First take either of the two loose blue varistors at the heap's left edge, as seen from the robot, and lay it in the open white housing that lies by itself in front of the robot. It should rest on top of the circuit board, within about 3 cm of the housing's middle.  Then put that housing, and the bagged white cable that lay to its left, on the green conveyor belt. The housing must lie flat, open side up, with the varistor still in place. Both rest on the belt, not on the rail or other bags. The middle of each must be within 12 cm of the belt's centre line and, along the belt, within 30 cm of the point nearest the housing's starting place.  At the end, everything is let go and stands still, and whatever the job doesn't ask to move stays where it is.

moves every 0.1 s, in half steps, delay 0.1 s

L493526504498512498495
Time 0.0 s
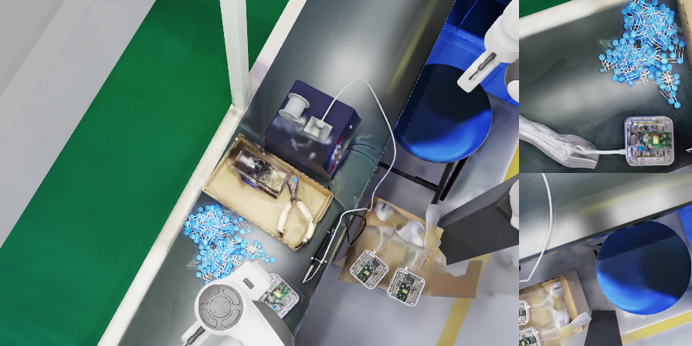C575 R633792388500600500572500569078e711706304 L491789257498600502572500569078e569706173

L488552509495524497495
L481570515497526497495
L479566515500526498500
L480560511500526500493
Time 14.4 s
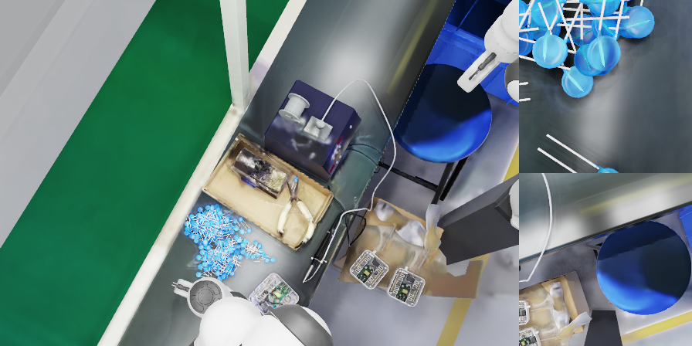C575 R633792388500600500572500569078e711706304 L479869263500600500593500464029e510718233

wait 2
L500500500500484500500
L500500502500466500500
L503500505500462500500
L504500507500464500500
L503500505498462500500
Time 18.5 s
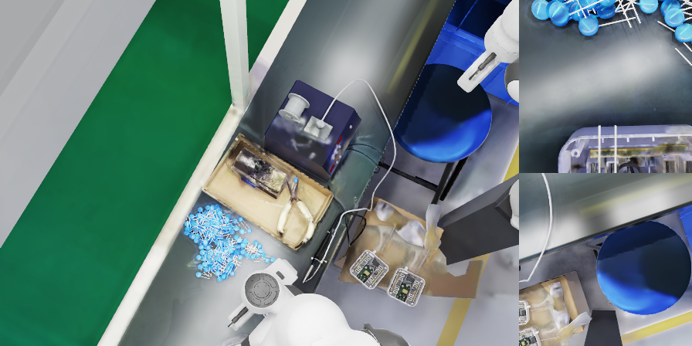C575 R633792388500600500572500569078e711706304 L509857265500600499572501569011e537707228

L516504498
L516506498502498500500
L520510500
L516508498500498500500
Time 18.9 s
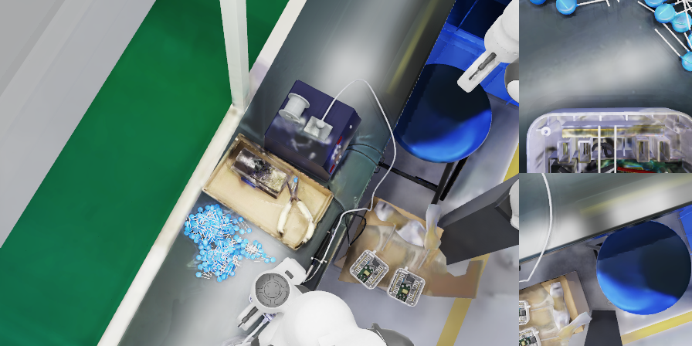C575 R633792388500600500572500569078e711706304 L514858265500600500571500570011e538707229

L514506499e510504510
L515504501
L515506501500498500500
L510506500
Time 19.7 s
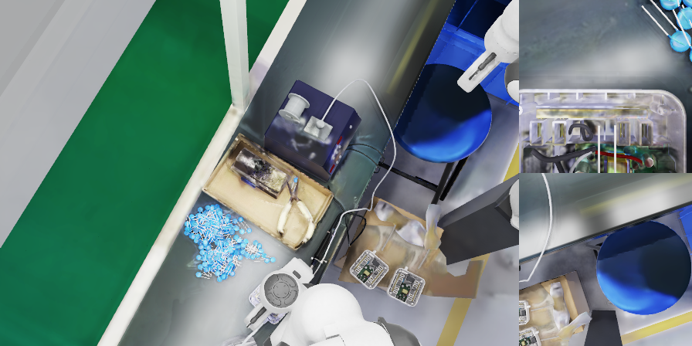C575 R633792388500600500572500569078e711706304 L518860265500600500570500571012e538709233

L500506500
L502512500
L502512500
L500512500
L500512500
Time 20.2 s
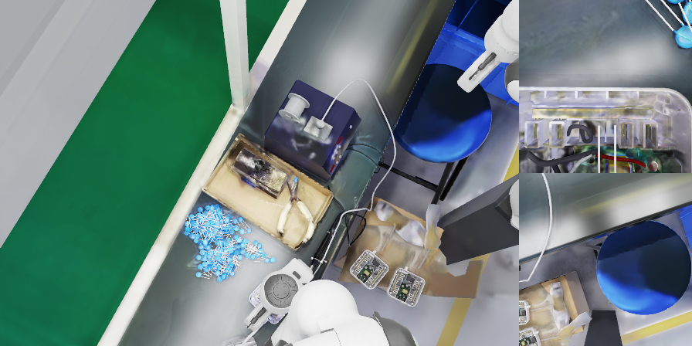C575 R633792388500600500572500569078e711706304 L518861265500600500570500572012e536710234

L500512500
L500510500
L502506502
L500508500
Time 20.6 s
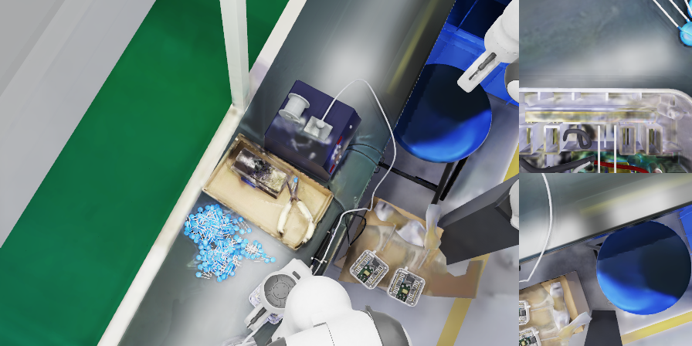C575 R633792388500600500572500569078e711706304 L518863265500600500570500572012e534711236

L500510500
L500500500
hold
hold
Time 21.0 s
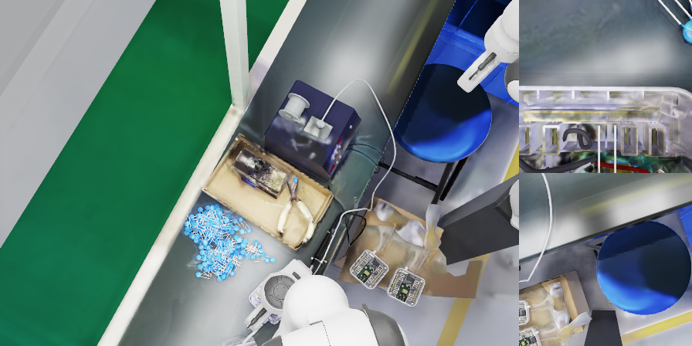C575 R633792388500600500572500569078e711706304 L518864265500600500570500572012e533712237

hold
L500500500500500500509
L500500500500500500509
L500500500500500500507
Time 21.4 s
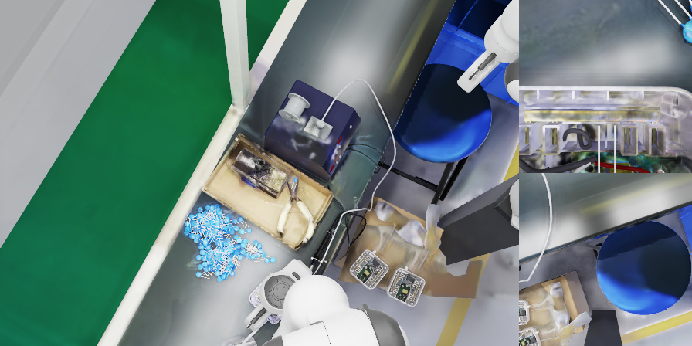C575 R633792388500600500572500569078e711706304 L518864265500600500570500572016e533712237

hold
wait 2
L497478497
L492456492
L483460479
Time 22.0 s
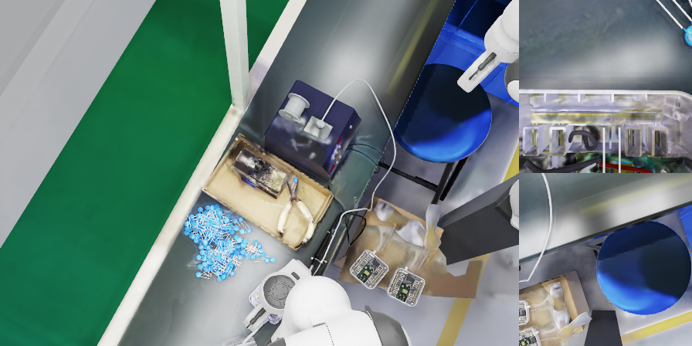C575 R633792388500600500572500569078e711706304 L517862265500600500570500572019e534711235

L479484470
L469504470
L485502489
L494498493
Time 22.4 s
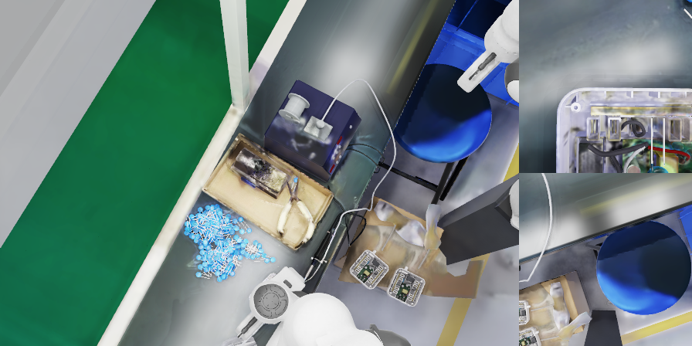C575 R633792388500600500572500569078e711706304 L512858260500600500570500572019e537707228

L491498488
L484498485
L489498488
L494500491
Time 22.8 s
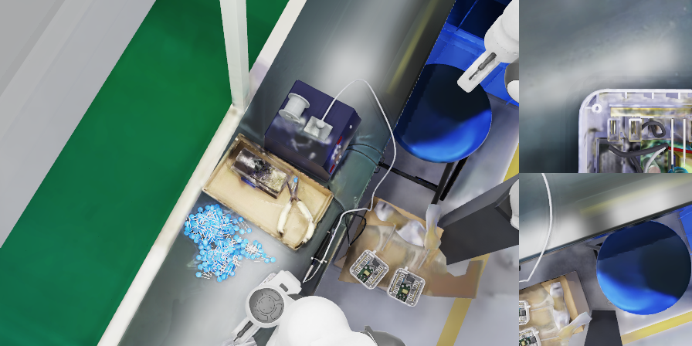C575 R633792388500600500572500569078e711706304 L510858258500600500570500572019e535707227

L491500488
L489500486
L494500493e505500503
L500498498e509500504
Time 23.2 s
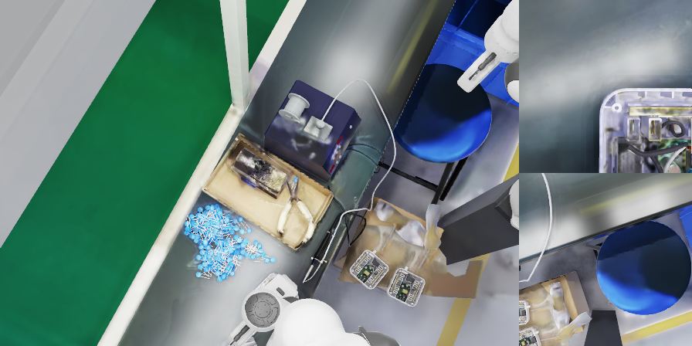C575 R633792388500600500572500569078e711706304 L508858256500600500570500572019e534707227

L503500503
hold
L497500497
hold
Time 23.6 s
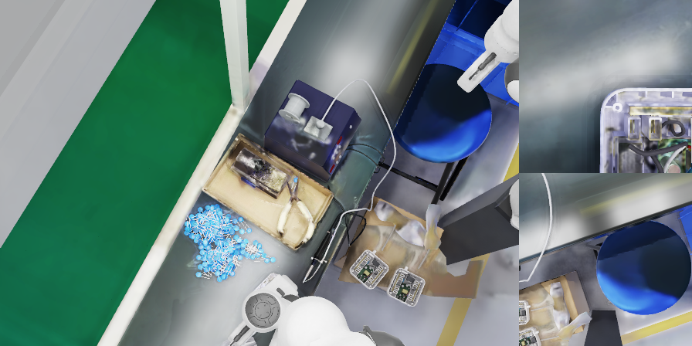C575 R633792388500600500572500569078e711706304 L508858256500600500570500572019e535707227

hold
hold
L498506500
L498512502
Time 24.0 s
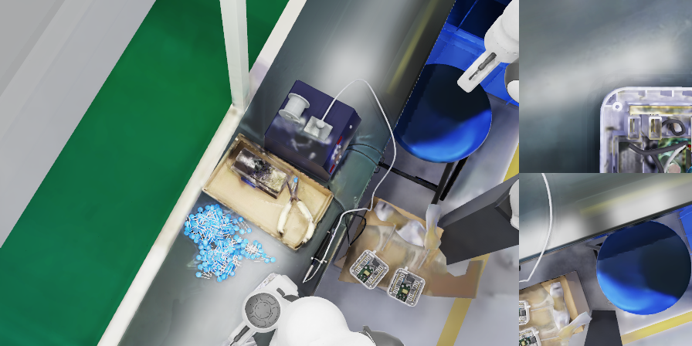C575 R633792388500600500572500569078e711706304 L508858256500600500570500572019e534707228

L497512503
L497512505
L498512502
L498510500
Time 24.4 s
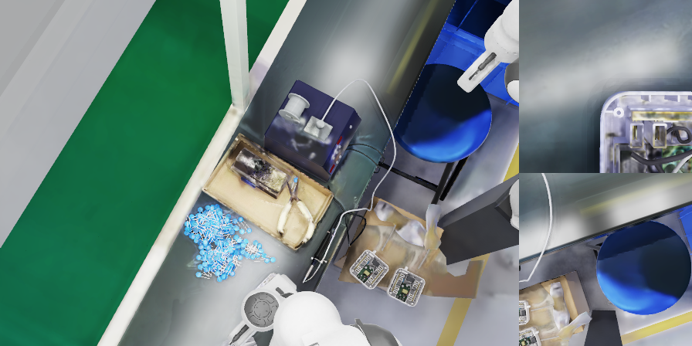C575 R633792388500600500572500569078e711706304 L508860256500600500570500572019e532709230

L498512502
L501512504
L500512500
L498510500
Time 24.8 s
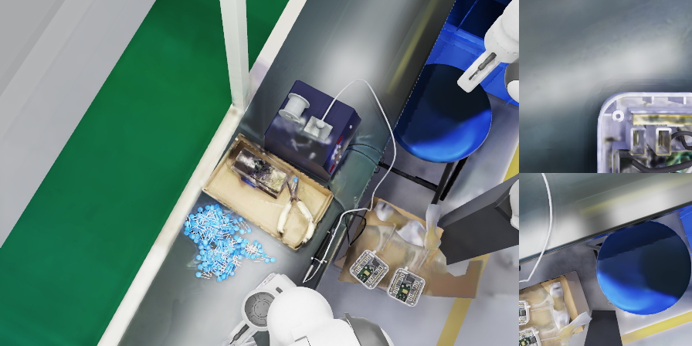C575 R633792388500600500572500569078e711706304 L508863256500600500570500572019e528711233

L500506502
L500508502
L498510500
L498508502
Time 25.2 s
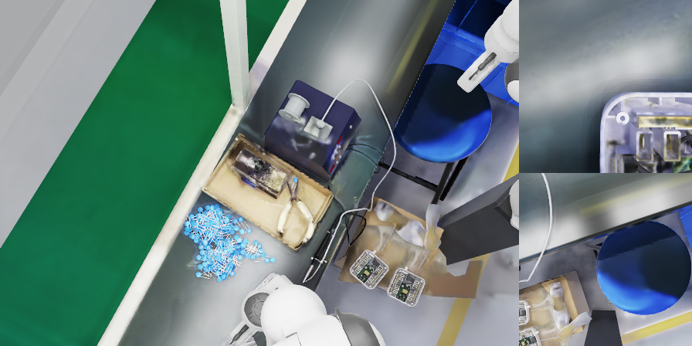C575 R633792388500600500572500569078e711706304 L508864256500600500570500572019e525712234

L500500500
hold
L500498500
hold
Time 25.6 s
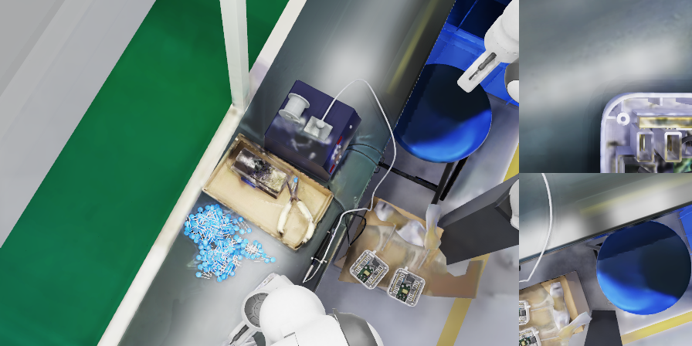C575 R633792388500600500572500569078e711706304 L508864256500600500570500571019e525712234

L500498500500500500490
L500498500500500500490
L500498500500500500494
hold
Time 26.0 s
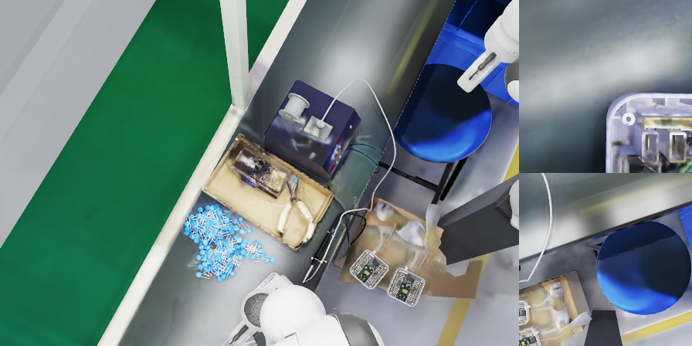C575 R633792388500600500572500569078e711706304 L508864256500600500570500572007e525712233

L500500500500500500493
hold
L498484500
L498470502
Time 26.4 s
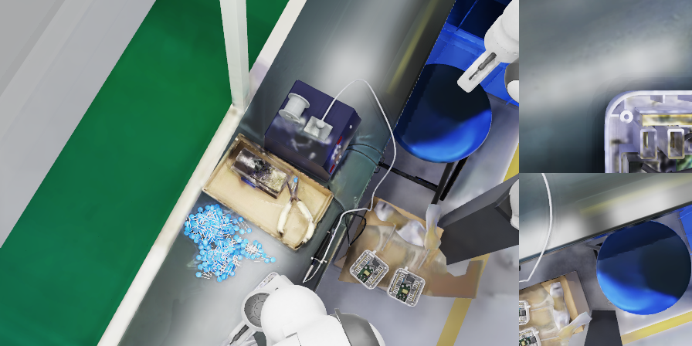C575 R633792388500600500572500569078e711706304 L508864256500600500570500572002e527711233

L494444510
L489432513
L488452509e533468429
L495468503e515480447
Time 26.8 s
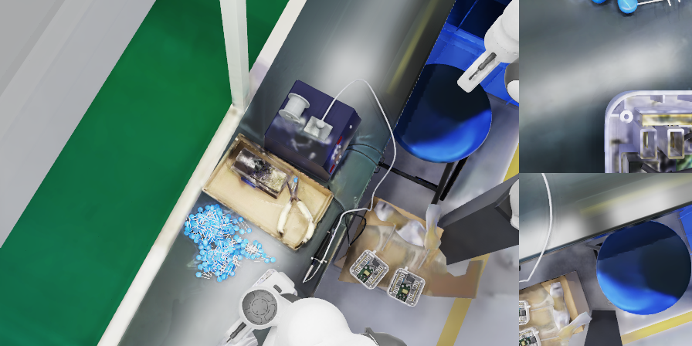C575 R633792388500600500572500569078e711706304 L505854258499600500570500571002e537705225

L504484499e506490472
L504498499
hold
hold
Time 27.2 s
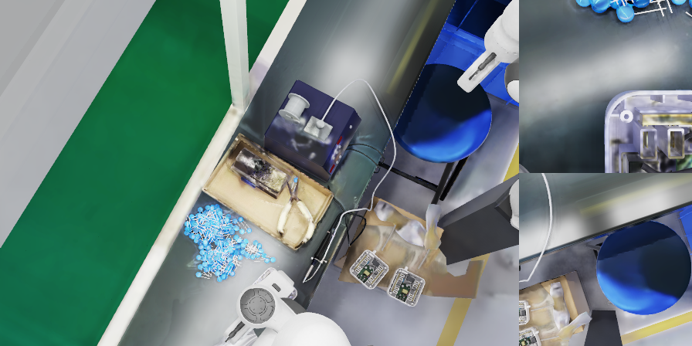C575 R633792388500600500572500569078e711706304 L506852258500600500570500572002e538703220

hold
hold
hold
hold
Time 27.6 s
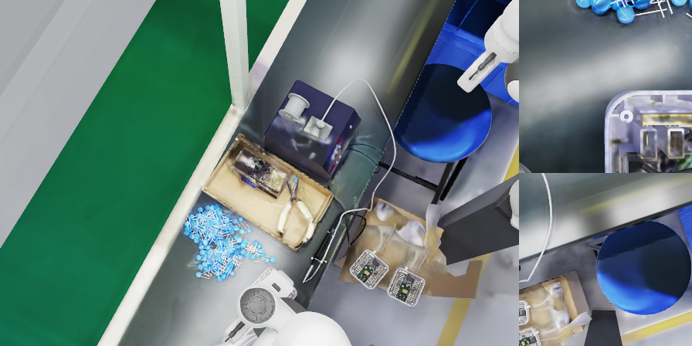C575 R633792388500600500572500569078e711706304 L506853258500600500570500572002e538703219

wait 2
L482454494500498500498
L464410487500496502498
L449368474500492500498e485480229
L437342459498490502498e513498200
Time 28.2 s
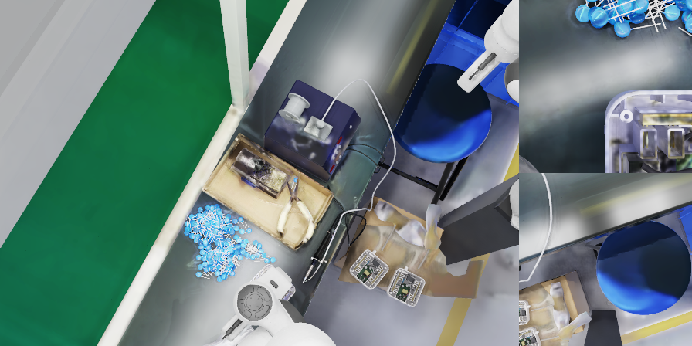C575 R633792388500600500572500569078e711706304 L504848260502600501570498572002e537702209

L443376457497492507498e522508270
L437384455496492509498e540528311
L449402466497494503498
L452408478
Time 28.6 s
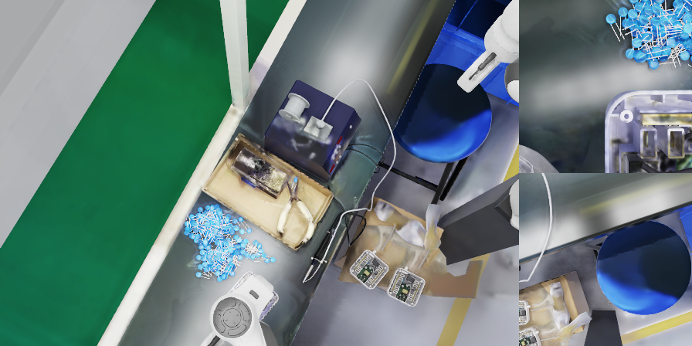C575 R633792388500600500572500569078e711706304 L493824253499600501566500576002e541704170

L445402473498496500498
L439408464500494500498
L441412464500496498498
L429424475500496498498
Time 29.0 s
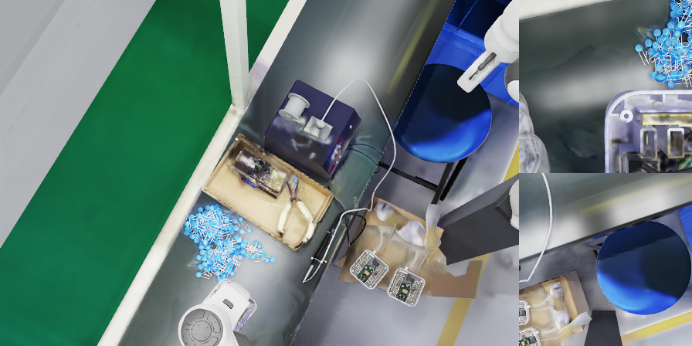C575 R633792388500600500572500569078e711706304 L481804247499600501563500578002e547709157

L419432485500494498498
L424456500
L433470513498498498498
L440478517500496498498
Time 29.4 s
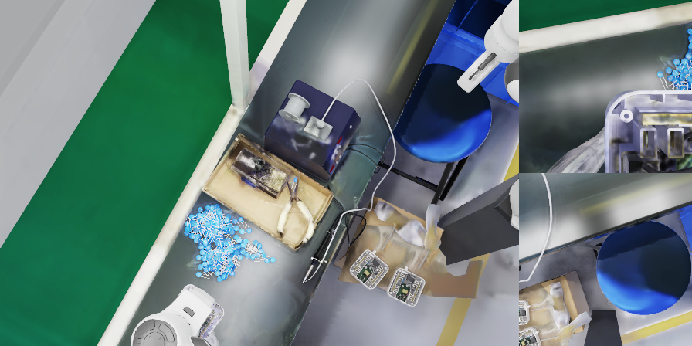C575 R633792388500600500572500569078e711706304 L465792244499600500560500580002e545708160

L436480518
L433484521500496498498
L436490525e469480572
L437494530500498498498
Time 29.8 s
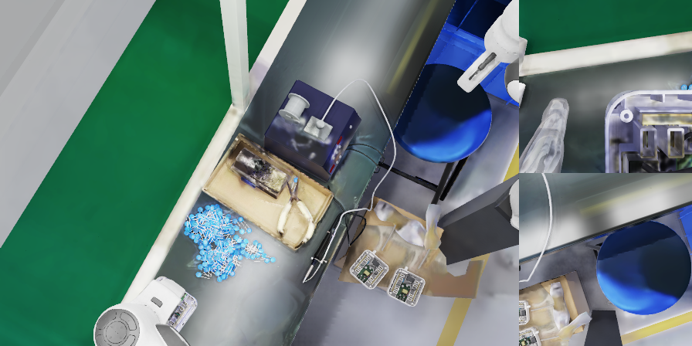C575 R633792388500600500572500569078e711706304 L452788248499600500558501582002e538704171

L437496530502496498498
L435496531
L436496533500498500498
L436498533
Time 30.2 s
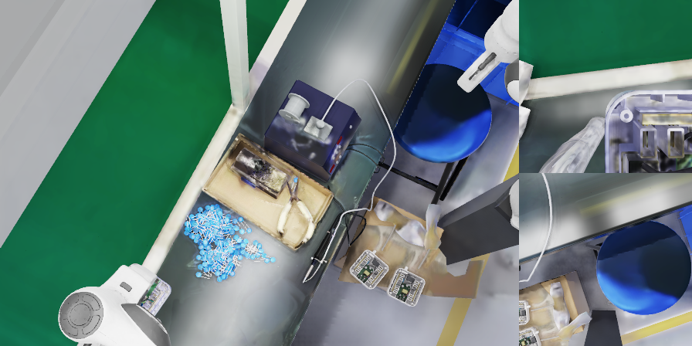C575 R633792388500600500572500569078e711706304 L438787254499600500556500583002e533701188

L438500532500496500498
L438498532
L436498533500498498498
L438496532500496498498
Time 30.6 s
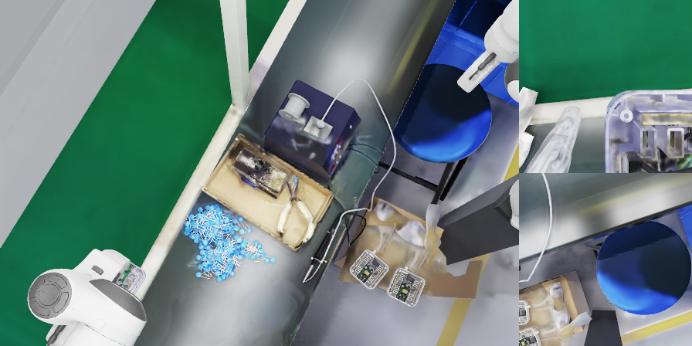C575 R633792388500600500572500569078e711706304 L425788261499600500554501584002e529703208

L435496531
L438494532502498498498
L437496530502496498498
L438496532
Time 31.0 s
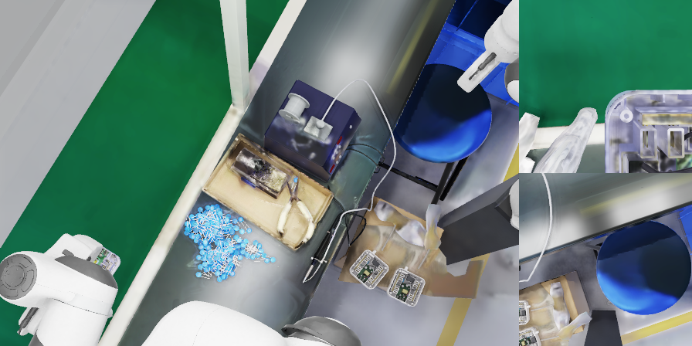C575 R633792388500600500572500569078e711706304 L412788268499600500552501586002e523710227

L438494534500498500498
L438492532500496498498
L438496536
L441502540502496500498
